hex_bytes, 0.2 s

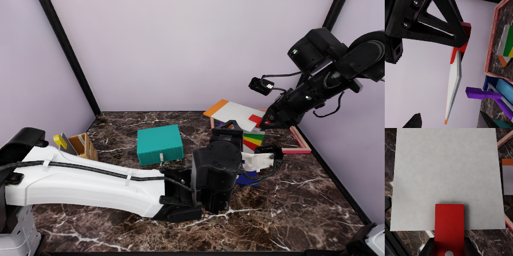R 202 288 360, -42 86 30, 64 4 77, 28. L 102 290 318, 35 2 94, 17 98 -9, 59. Camera 581, -1 65 76, 100 1 0

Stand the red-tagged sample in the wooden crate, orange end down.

82C7D08167E07F5820FFF81F7FE83E8117F78B6577
